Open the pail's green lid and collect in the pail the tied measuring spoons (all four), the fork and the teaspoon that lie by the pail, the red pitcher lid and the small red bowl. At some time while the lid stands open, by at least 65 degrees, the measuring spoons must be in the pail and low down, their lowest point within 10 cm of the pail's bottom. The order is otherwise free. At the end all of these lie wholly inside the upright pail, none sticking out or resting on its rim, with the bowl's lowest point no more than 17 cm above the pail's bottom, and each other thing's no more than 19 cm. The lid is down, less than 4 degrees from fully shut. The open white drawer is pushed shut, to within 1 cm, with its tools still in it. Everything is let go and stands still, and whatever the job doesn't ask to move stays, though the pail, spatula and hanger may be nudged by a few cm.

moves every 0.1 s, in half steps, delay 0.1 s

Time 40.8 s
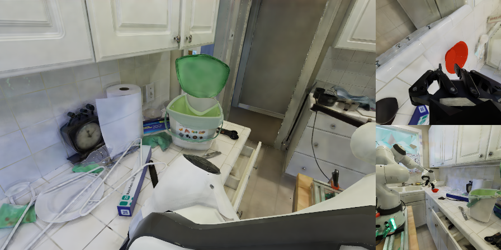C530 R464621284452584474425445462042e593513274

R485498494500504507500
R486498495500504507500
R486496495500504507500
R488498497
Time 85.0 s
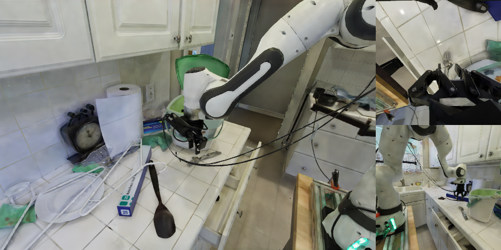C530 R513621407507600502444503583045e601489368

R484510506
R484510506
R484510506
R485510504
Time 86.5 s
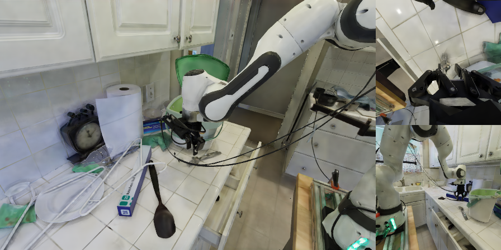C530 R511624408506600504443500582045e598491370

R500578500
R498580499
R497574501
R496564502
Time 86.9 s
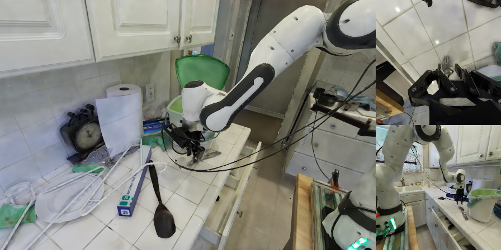C530 R512635407506600504443500582045e595496373

R495554504
R495534504
R493518503
R493504503499502502460
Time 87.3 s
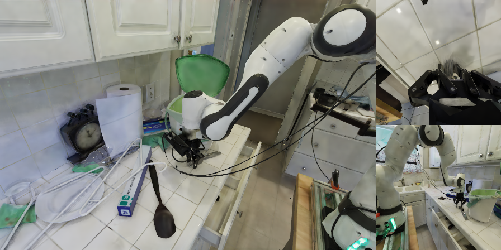C530 R512642407506600503443501582045e593500376

R500500500500500500460
R500500500500500500460
R502502497500500500468
R504502498500500500474
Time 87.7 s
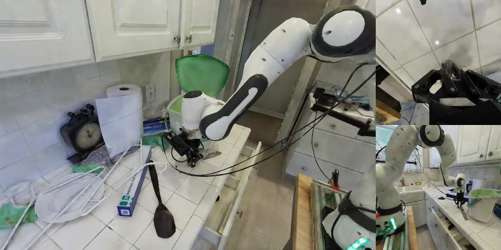C530 R512642408506600504443500582026e592500376

R504502498500500500474
R504484498500500500474
R505468496
R511440491
R518412483
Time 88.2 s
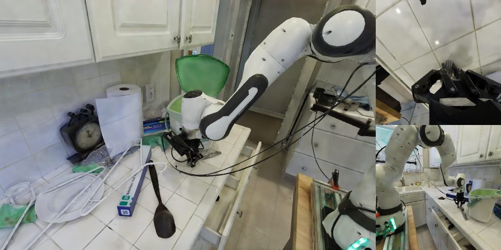C530 R512641408506600504443500582026e593499375

R537392470
R555380458
R564392456495500497490
R567408458496500495490
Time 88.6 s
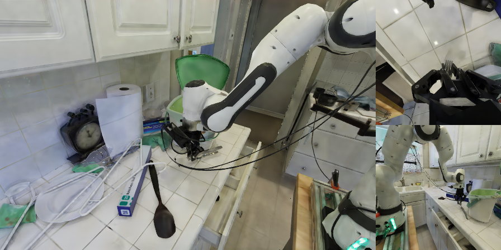C530 R512627406504600505444498583026e598492370

R556438468496500495490
R546464475496500495490
R535480480493498496490
R528488483493498496490
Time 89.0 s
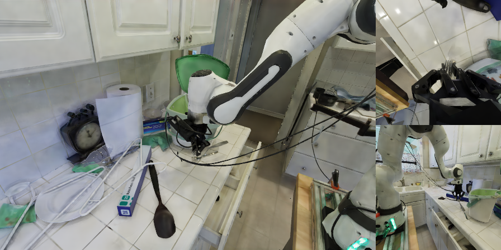C530 R516621403505600506444498583026e602486365

R523488487492498497490
R522488489494500498490
R518486491
R514488493
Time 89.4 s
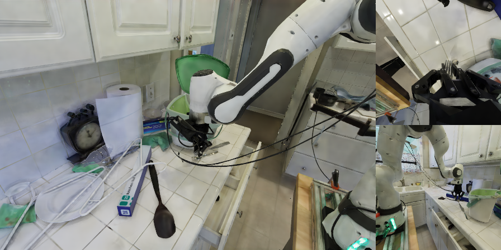C530 R518621402505600503444500583026e603485364

R509492494
R502496497
hold
hold
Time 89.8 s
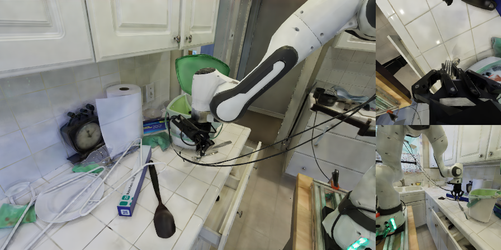C530 R520619401506600503444500583026e605484362

R496504502
R496504502
R496504502
R496504502
R496504502
R496504502
R496504502
R503476499502498497490
R509450497504496493490
R517404497508490488490
R523366494512486486490
R524340507515476486490
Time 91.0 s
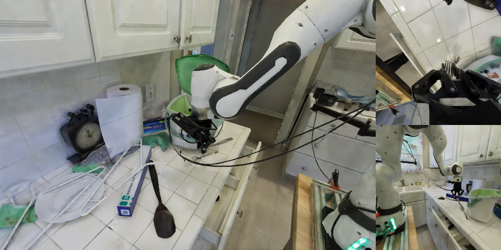C530 R521611402510599505441502581026e607482358

R526330518517470485490
R527350528515462486490
R525372531512456489490
R520416531507450493490
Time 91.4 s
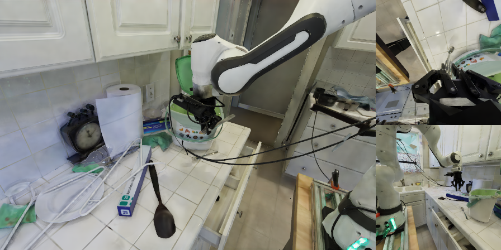C530 R524589405515598515428500569026e613476348

R517450528505448496490
R516476526502448497490
R516490523501446498490
R511496522502446501490
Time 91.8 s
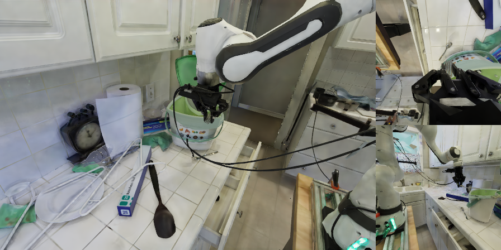C530 R525583408514597519414502551026e616475344

R509496523502444504490
R509494523504444505490
R511492522504444505490
R511490522505446503490
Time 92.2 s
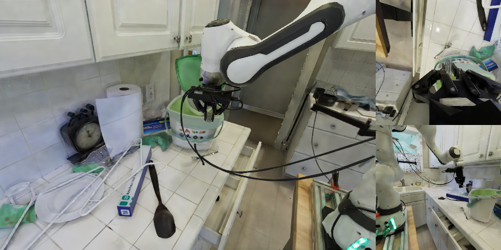C530 R526583412507597521402502521026e618474343

R513490521505446503490
R510490521504446505490
R510490521504444505490
R510490524504444505490
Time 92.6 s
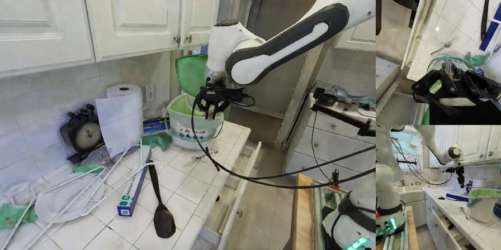C530 R527583415501598522400502494026e620473341

R511490527503444502490
R510492531503446502490
R510492536502446501490
R511492541500446500490
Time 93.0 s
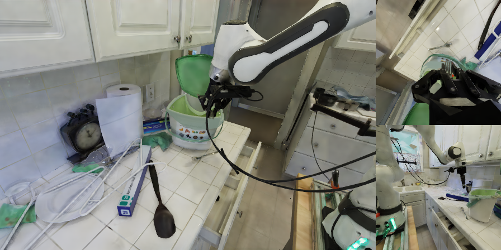C530 R528582419495598520406502467026e621473341

R509494544500444500490
R505494549500444500490
R500494553498444499490
R495496557498446499490
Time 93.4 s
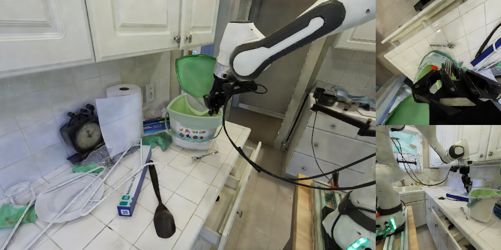C530 R531581424492598516419503442026e621473343

R495498557497446498490
R495500557495446497490
R496500555493446496490
R499498555493446496490
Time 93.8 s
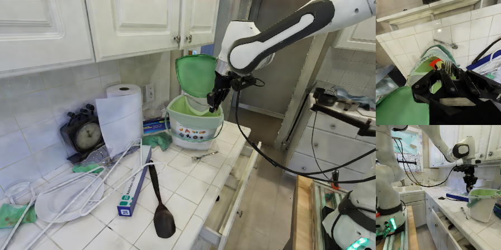C530 R532582431489599513435503424026e620474347

R499498555493446496490
R500506558493446493490
R500516558494446491490
R496542555495458487490
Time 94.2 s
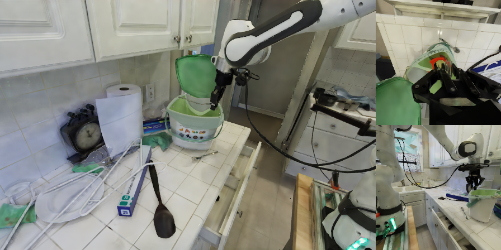C530 R533582438490599506458502409026e618476353

R498566552495466482490
R498558542497478483490
R498568542500484483490
R500572543502488479490
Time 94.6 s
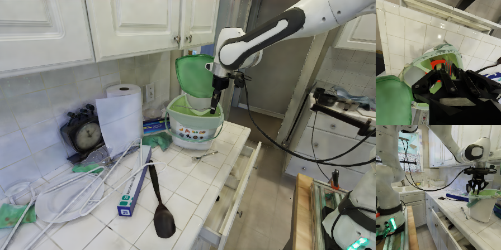C530 R534590442495600501473500404026e615480362

R501572542504490483490
R499570540505494486490
R497562539504498491490
R496556541506500494490
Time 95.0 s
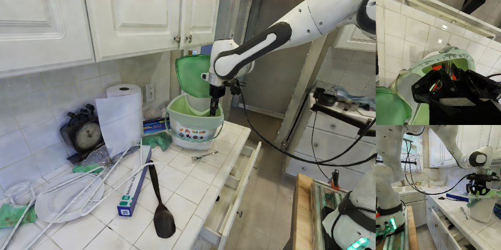C530 R535602446503600499479499402026e611486370

R494552542508500496490
R492552540508500498490
R494538534508500498490
R494524530508502498490
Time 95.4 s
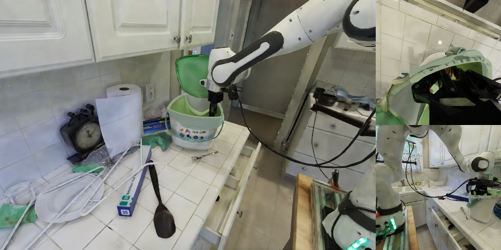C530 R535609448503600498479499402026e609489374

R496510527511502498514
R498504525511502498511
R498502525511502498511
R497502522511502498500
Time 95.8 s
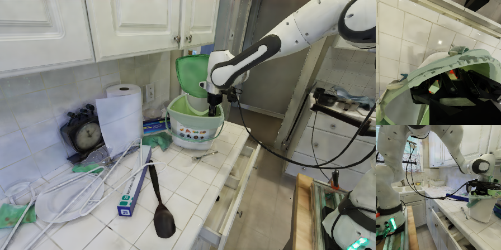C530 R535610449503600499479500402037e609490376

R498502518508502498500
R498502511
R498502506
hold
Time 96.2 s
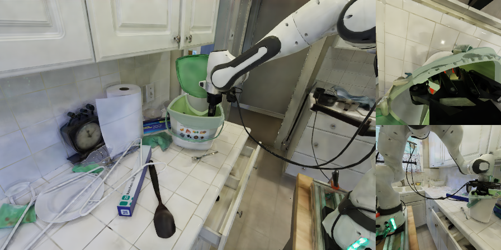C530 R535611451504600503478503402037e608490376

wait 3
R497480493
R495458489
R492430480
R492404468498498503500
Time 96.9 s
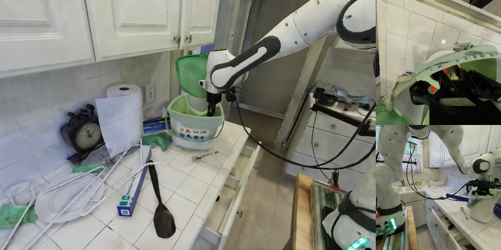C530 R533608453503600504478505403037e609489374

R492382448497498512500
R490370433497500522500
R497368423495498528500
R505374418497496529500
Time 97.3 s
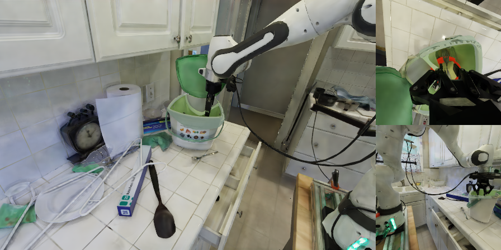C530 R528591449494600505477504403037e612484367

R511398427498496528500
R512420436500496524500
R514456451500496517500
R516482462500496510500
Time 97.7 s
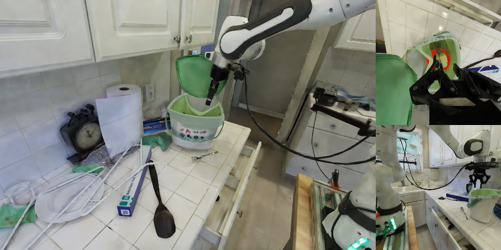C530 R527577442482598506477501403037e617478357

R514498473498496506500
R510504478498496503500
R508502481498496503500
R507498483498496503500
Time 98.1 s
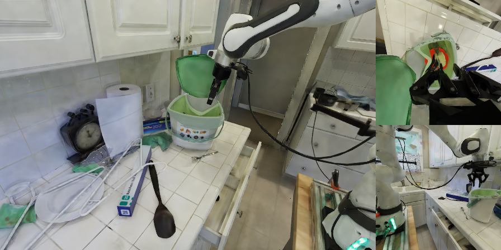C530 R528577441482598506477501403037e618476354

R506496485
R506496487
R504496493
R502498497
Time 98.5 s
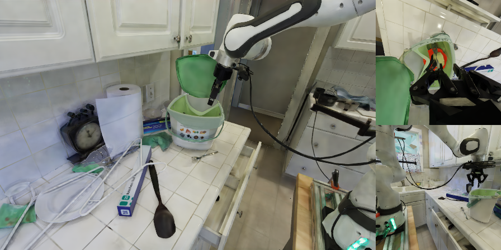C530 R529576439480598505479500402037e619476353

hold
hold
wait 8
R495502497501510503500
R492504490501518503500
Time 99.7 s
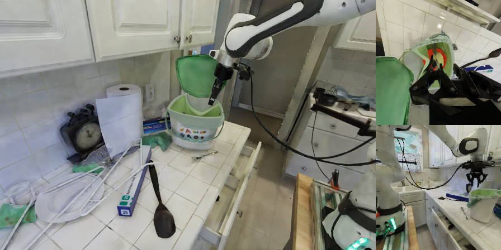C530 R529576439480598505478501402037e619476352

R487506479502532504500
R485508468502542504500
R484506460505548503500
R489504456506552502500
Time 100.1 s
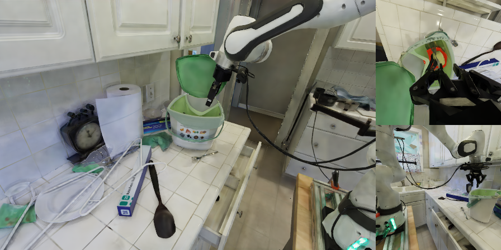C530 R526578437477597508462499408037e619475351

R493500457507554500500
R495500458507554500500
R496500459509554501500
R497502462509554501500
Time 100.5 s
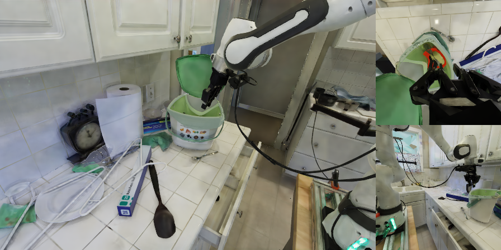C530 R523579431478597514441499419037e619475348

R497502462509554501500
R497502462509554501500
R494500462509554501500
R494500462508554503500
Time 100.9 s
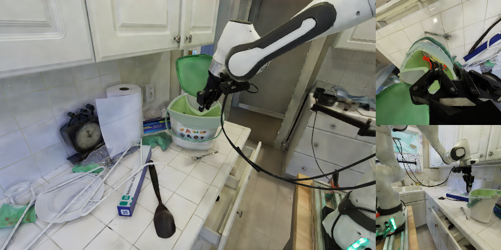C530 R520580425482596522420499440037e619474345

R493500464508554503504
R493500464508554503500
R495502465509554501500
R496502466509554501500
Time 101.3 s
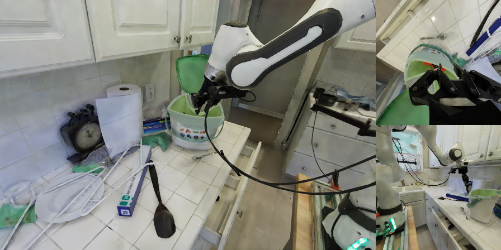C530 R517581420486595528407497463041e619474343

R498506467507556500500
R499510470508556498500
R499518473508556498500
R494524477508556498500
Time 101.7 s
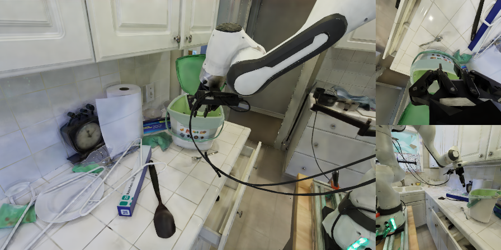C530 R516583414492594534401495489041e617474343

R491532482508556498500
R489538488508556498500
R488548492508556498500
R488556497508556498500
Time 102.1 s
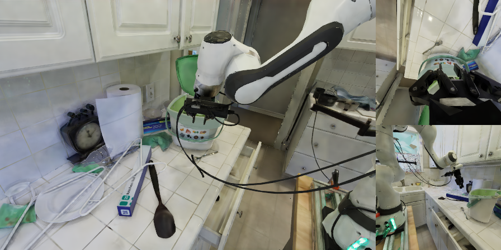C530 R515588410500593537401494516041e614476346

R490570500508556498500
R489582505509554497500
R490590510509552497500
R492594516511550495500
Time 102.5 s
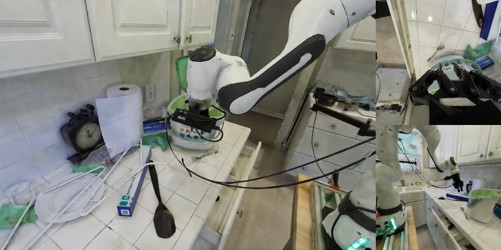C530 R515600408510592537409493541041e608480354

R492578519509540494500
R494570520509536494500
R494558520511532495500
R494548520511528495500
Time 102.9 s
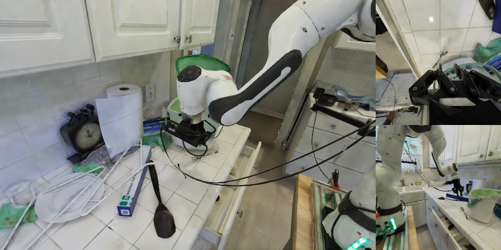C530 R515612408517592534418494557041e601486362

R495540518511524495500
R495530518512518493500
R495524518512516493500
R496518517513514495500
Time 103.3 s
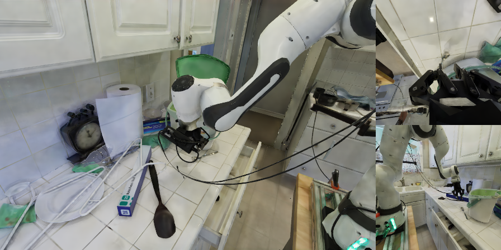C530 R515618408521592533424494565041e597490365

R498516518512512496500
R498516518511512495500
R500514517511512495500
R499512519511510495500
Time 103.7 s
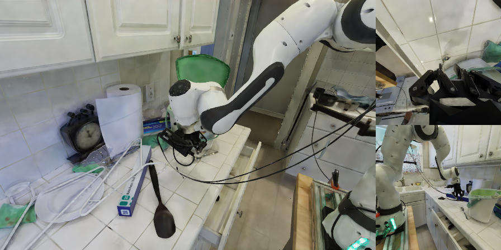C530 R514621408523592532428493569041e595492367

R499508516512506493500
R499502516512504493500
R499498516511504495500
R499496516511502495500
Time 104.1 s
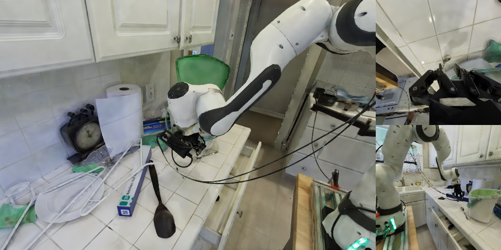C530 R514623408523592532429493570041e594493367

R500494517511502495500
R502496516511502495500
R499496512508502496500
R498498506505502496500
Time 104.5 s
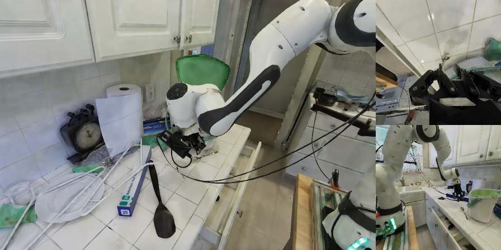C530 R514622410525591535429492570041e593493367

R499500504
hold
hold
hold
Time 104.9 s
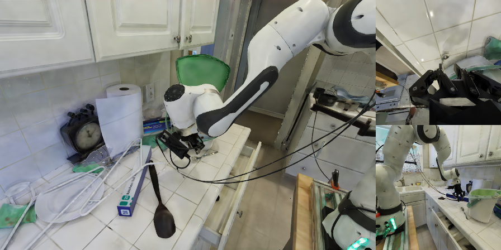C530 R514622410526590536430492571041e592494367

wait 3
R506518506498498503500
R512538515494498506500
R516558523492498509500
R518574527490498510500
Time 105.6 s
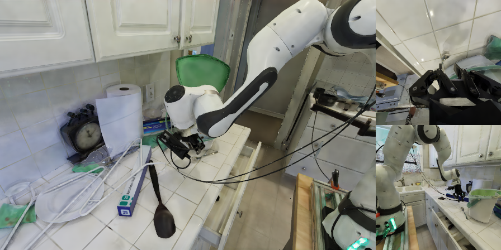C530 R515624412526590536430492571041e592495368

R519576525490498510500
R517572521492498509500
R512564515494498508500
R508556510494498508500
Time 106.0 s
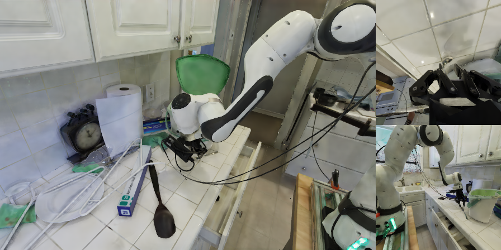C530 R519636417525591533430493571041e591499373

R501538503497498508500
R496520499497498508500e496504499
R492508497497500508460e498498496
R492502497498500506460
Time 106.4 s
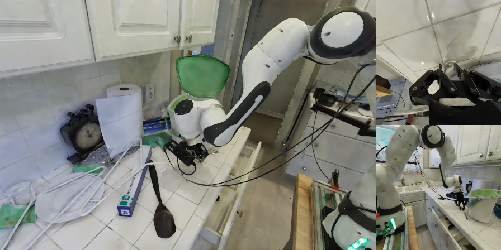C530 R520641418524592533430493571038e590501375

R492500494498500506463
R493500493497500505470
R494500494497500505470
R497500493498500503470
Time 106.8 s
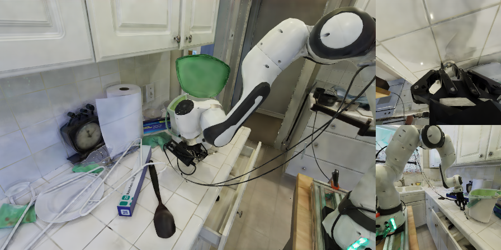C530 R519641418522592533429492570031e590501375

R502498494
R504498493
R506498492
R507498493
